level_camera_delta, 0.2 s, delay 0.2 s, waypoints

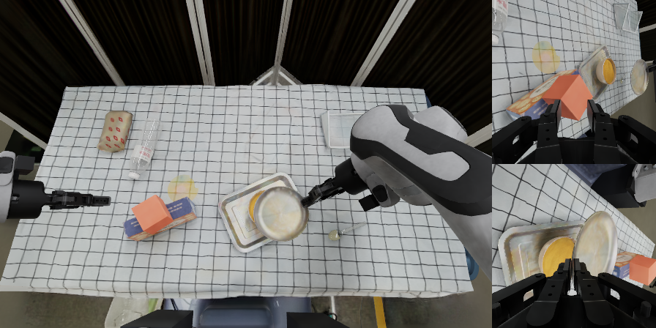R 161 644 159, -59 77 -24, -71 -64 -29, 4. L -335 600 146, 71 69 14, 71 -70 -13, 32. Camera 833, 1 93 37, 100 -1 0

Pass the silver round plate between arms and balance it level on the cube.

R441493532501504496496 L548496505497489498499
